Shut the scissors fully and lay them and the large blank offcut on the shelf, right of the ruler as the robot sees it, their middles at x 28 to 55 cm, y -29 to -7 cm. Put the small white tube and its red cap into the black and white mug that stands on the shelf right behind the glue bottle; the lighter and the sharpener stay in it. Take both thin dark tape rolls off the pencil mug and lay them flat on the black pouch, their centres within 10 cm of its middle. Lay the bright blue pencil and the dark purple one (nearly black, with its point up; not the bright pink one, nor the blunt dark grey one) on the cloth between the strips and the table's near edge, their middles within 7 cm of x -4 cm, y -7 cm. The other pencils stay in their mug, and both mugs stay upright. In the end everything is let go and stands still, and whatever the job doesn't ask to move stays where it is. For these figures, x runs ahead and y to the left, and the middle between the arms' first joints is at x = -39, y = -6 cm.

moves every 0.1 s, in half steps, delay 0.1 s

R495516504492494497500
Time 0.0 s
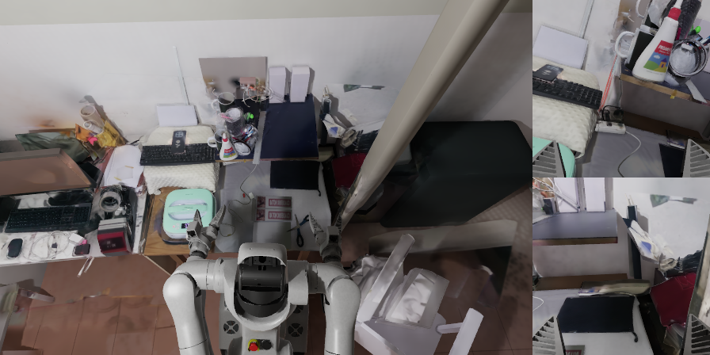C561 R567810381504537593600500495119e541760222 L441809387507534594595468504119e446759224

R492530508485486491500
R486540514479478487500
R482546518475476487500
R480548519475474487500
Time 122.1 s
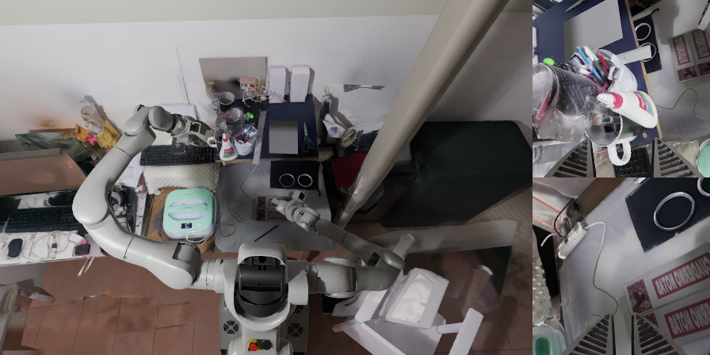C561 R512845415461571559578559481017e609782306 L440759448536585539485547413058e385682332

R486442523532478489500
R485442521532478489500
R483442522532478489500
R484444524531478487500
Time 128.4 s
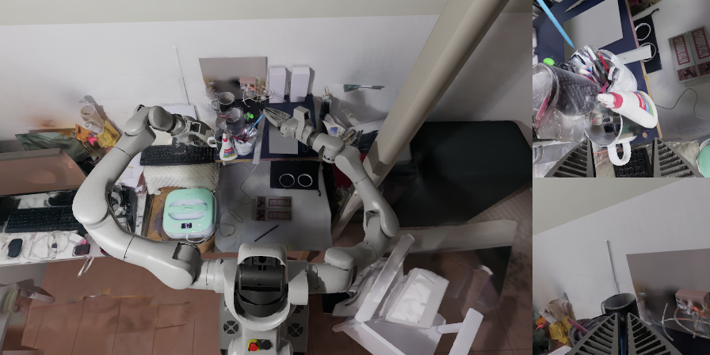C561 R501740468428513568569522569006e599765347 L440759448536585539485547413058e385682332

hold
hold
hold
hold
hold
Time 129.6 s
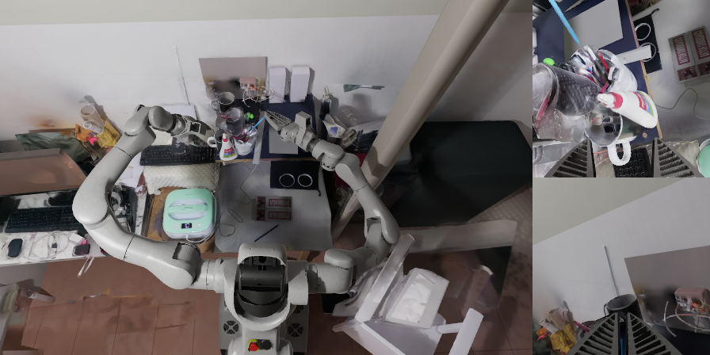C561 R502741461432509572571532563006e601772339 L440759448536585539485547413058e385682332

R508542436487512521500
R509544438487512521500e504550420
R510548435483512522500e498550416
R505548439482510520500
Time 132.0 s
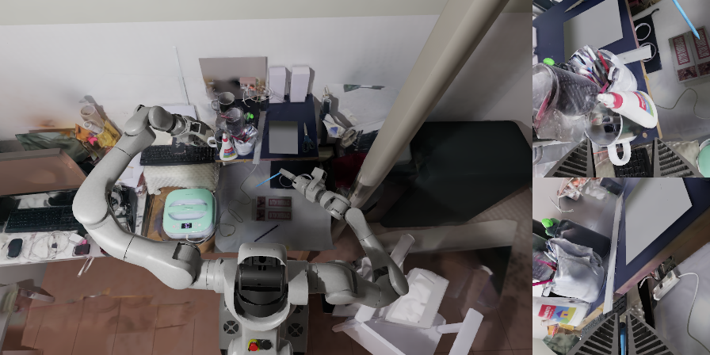C561 R520802430438539569553585499006e605787296 L440759448536585539485547413058e385682332

R509564481476500505500
R511574480473500507500
R509546490484500504500
R508544488484500502500
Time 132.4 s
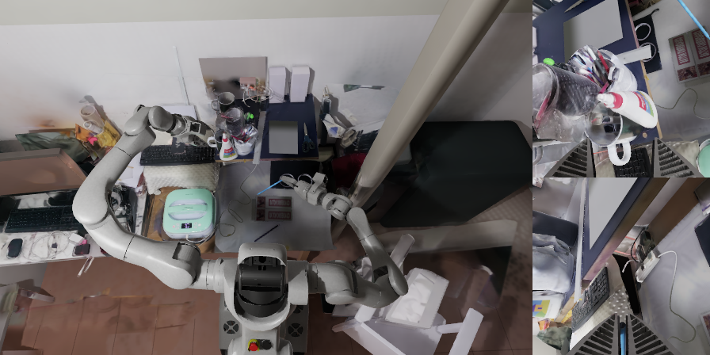C561 R522814426437546562550586487006e605787296 L440759448536585539485547413058e385682332

R507558480477500503500
R511570478475500502500
R508544488486500502500
R507542486486500502500
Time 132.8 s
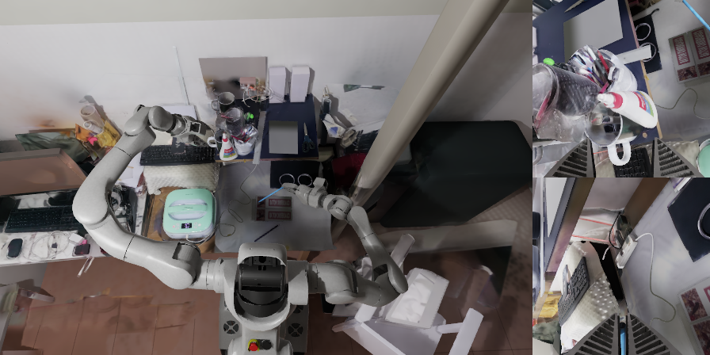C561 R524825422436554555549584475006e605787297 L440759448536585539485547413058e385682332

R505556476478500500500
R507568471474500500500
R505540485485500500500
R504540483485500500500
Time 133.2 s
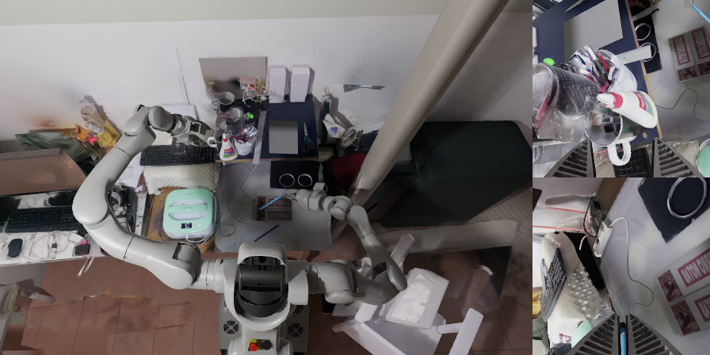C561 R525836417436561547549579463006e605787299 L440759448536585539485547413058e385682332

R499554472478500498500
R501564467475500497500
R500536485487502499500
R499536483484502498500
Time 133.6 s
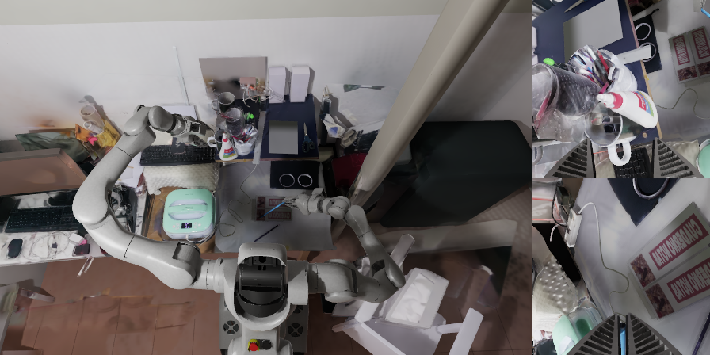C561 R525847412437568538550573453006e604788300 L440759448536585539485547413058e385682332

R496552469479502496500
R497558467477502497500
R497536482485502500500e507492517
R499538483484502498500e511488521
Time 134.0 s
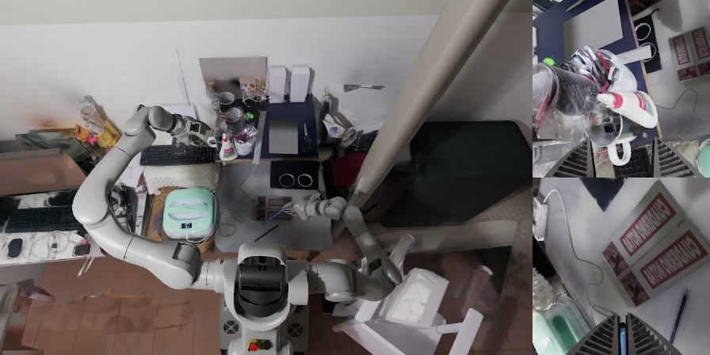C561 R523857404438574528551564443006e602789302 L440759448536585539485547413058e385682332

R506548478481502495500
R504558472476502495500
R500536485486502497500
R497536486487500499500e503492523
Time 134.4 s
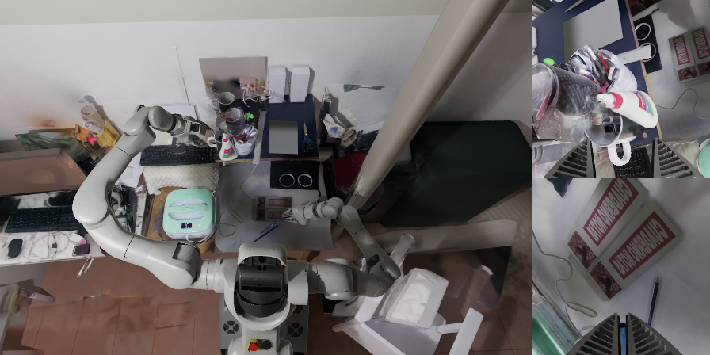C561 R524867398441579518553555435006e602789306 L440759448536585539485547413058e385682332

R496552476481500497500e503492527
R507558484482502494500
R505534496490504496500
R498542496493502499500
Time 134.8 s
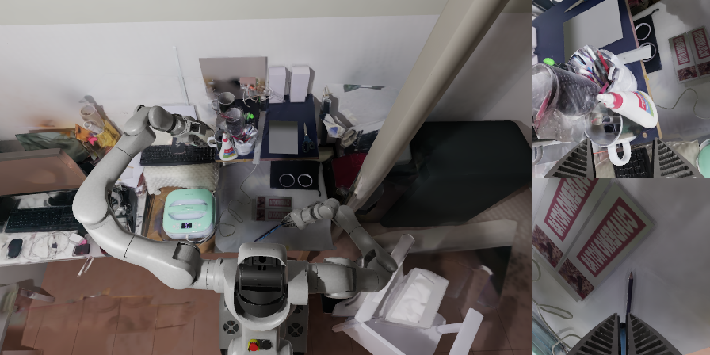C561 R523877393443582509554546430006e601789310 L440759448536585539485547413058e385682332

R499560498e487504521
R497552499496500502500e493500520
R505528511
R502520514
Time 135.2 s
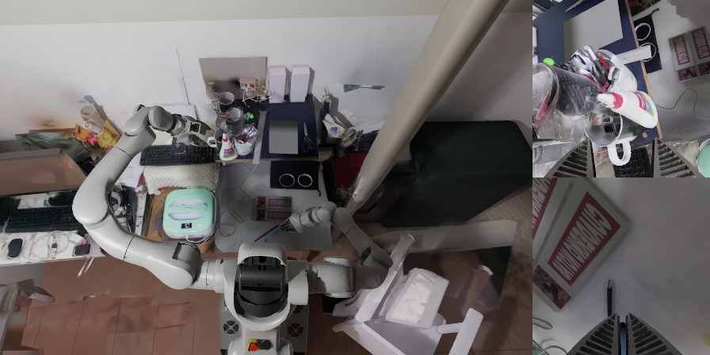C561 R523887392443582506554543428006e598790312 L440759448536585539485547413058e385682332

R499526507
R498526505
R498518505
R498512505e506494508
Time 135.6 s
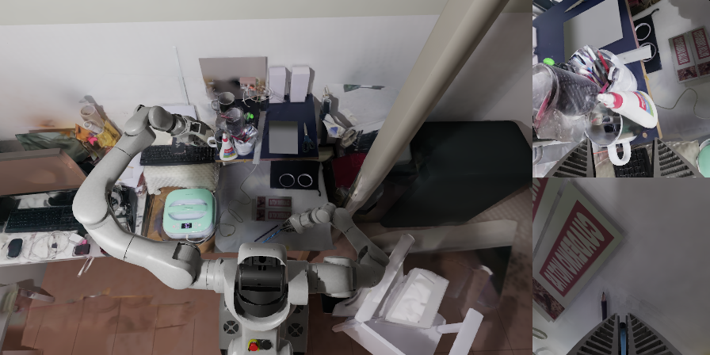C561 R523892392443582506554543428006e596791314 L440759448536585539485547413058e385682332

R500508504e508492508
R507502512
R505500511502502499514
R503500507502502499513
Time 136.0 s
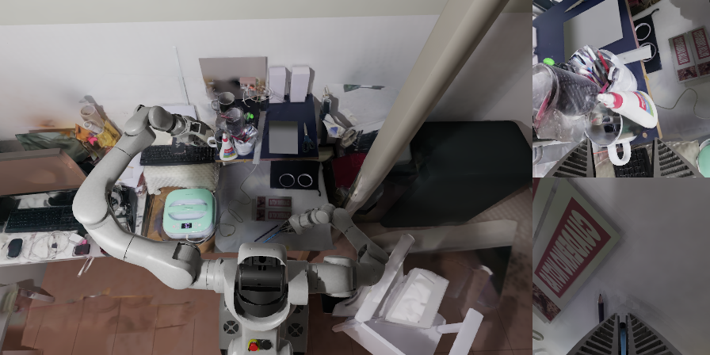C561 R523893392443582506555544428010e597791315 L440759448536585539485547413058e385682332

R502500506502502499508
R503502503
R503502501
hold
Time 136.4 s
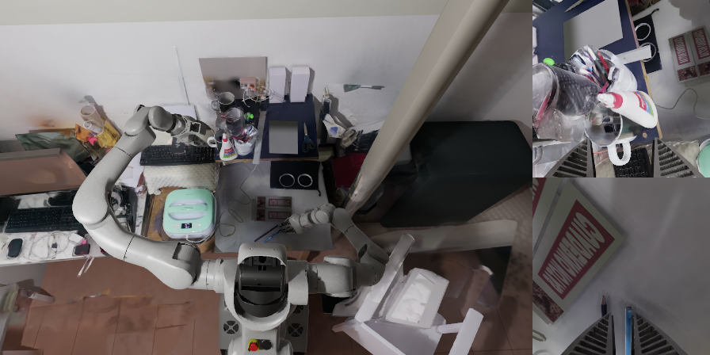C561 R523893392443582507554544429017e597790314 L440759448536585539485547413058e385682332

R502476499
R502448499
R510420498500500500515
R520408492499500498515
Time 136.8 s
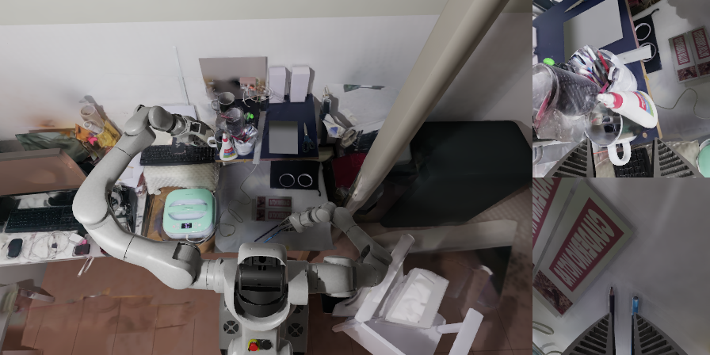C561 R523884392443582507554544428024e602787313 L440759448536585539485547413058e385682332

R528406489499500498526
R531408485499500498519
R527426487499500498520
R521442489500500500511
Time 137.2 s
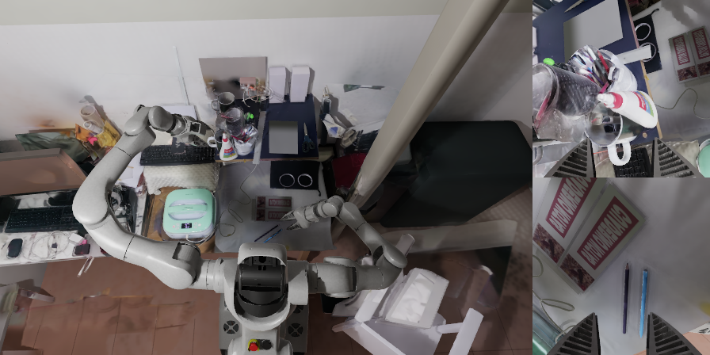C561 R528866390443582507554544428053e610780310 L440759448536585539485547413058e385682332

R512470493500500500506e523470499
R507492497e512482504
R502494506
R499492507
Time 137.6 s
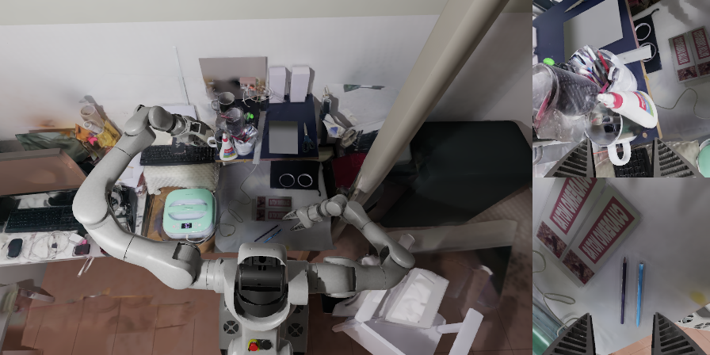C561 R530863389443582507554543428058e613776309 L440759448536585539485547413058e385682332

R497496503
R497496503
R496496502
hold
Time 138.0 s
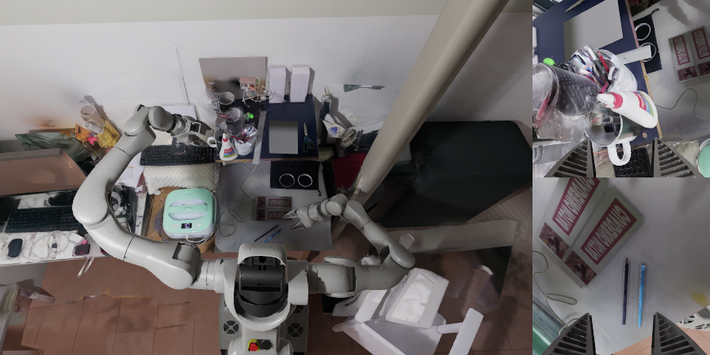C561 R529862389443582507554544428058e614775309 L440759448536585539485547413058e385682332

hold
hold
hold
hold
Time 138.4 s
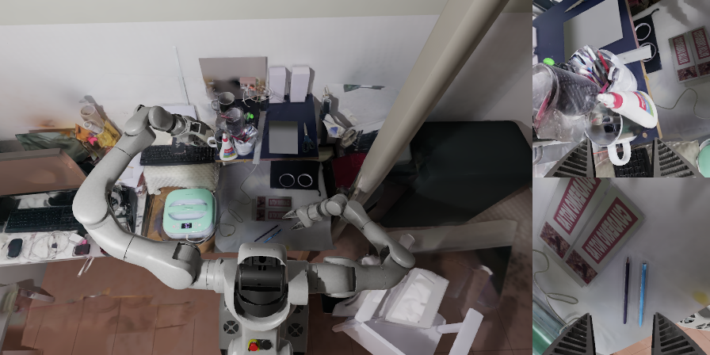C561 R529862390443582507554544428058e614775309 L440759448536585539485547413058e385682332

hold
hold
hold
hold
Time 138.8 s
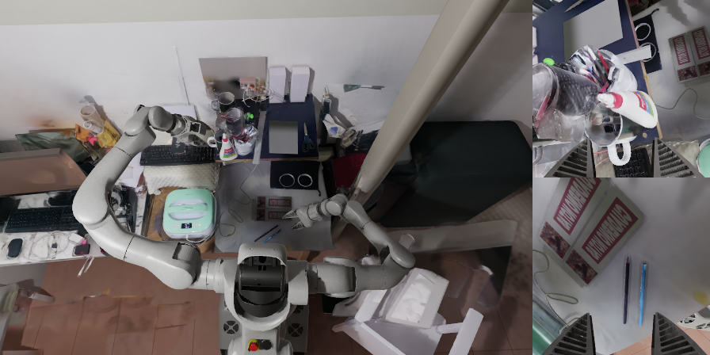C561 R529862390443582507554544428058e614775309 L440759448536585539485547413058e385682332

hold
hold
hold
hold
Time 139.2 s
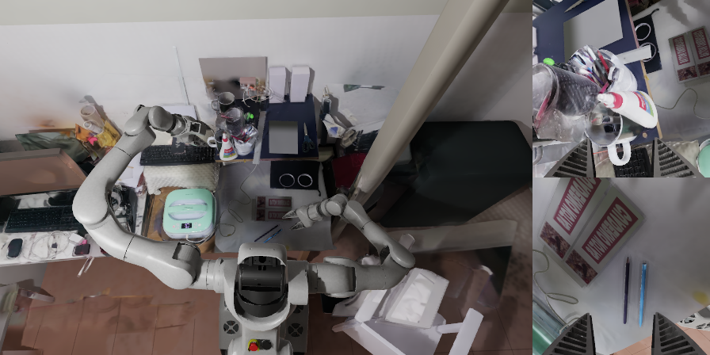C561 R529862390443582507554544428058e614775309 L440759448536585539485547413058e385682332

done
